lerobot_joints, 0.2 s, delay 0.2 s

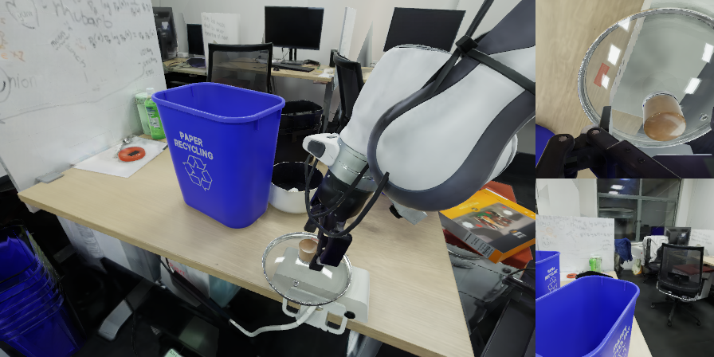R joints 27 12 0 -143 30 168 -52, 469 227 107, 17 19 -97, -77 64 0, 88. Camera 266 505 469, 65 -54 -54, -62 -78 3
{"j1.pos": 27.4, "j2.pos": 11.7, "j3.pos": 0.2, "j4.pos": -143.5, "j5.pos": 29.8, "j6.pos": 167.6, "j7.pos": -51.9, "grip.pos": 100}

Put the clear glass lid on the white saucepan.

{"j1.pos": 26.4, "j2.pos": 12.3, "j3.pos": 1.4, "j4.pos": -142.9, "j5.pos": 30.6, "j6.pos": 167.7, "j7.pos": -52.5, "grip.pos": 99}
